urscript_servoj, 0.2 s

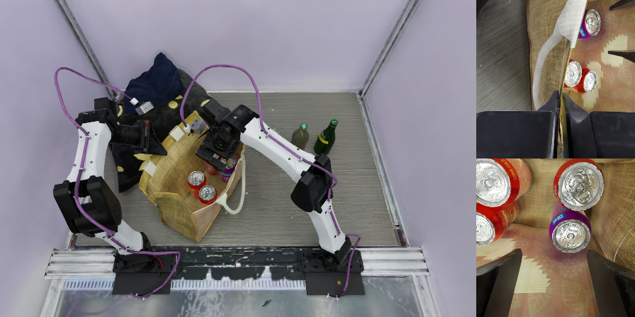R joints 49 123 126 -72 -6 -15, 296 50 171, 15 34 -93, 91 -42 0, 78. L joints 12 92 83 -71 52 25, 306 242 210, 27 -75 -60, -42 -66 63, 4. Camera -175 -2 971, 51 0 -86, 0 -100 0
servoj([0.8545, 2.1480, 2.2050, -1.2629, -0.1019, -0.2635]) # right
rq_move(31) # right
servoj([0.2014, 1.6091, 1.4491, -1.2305, 0.9007, 0.4447]) # left
rq_move(244) # left

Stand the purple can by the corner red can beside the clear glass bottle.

servoj([0.8536, 2.1423, 2.1709, -1.2089, -0.0987, -0.2574]) # right
rq_move(255) # left
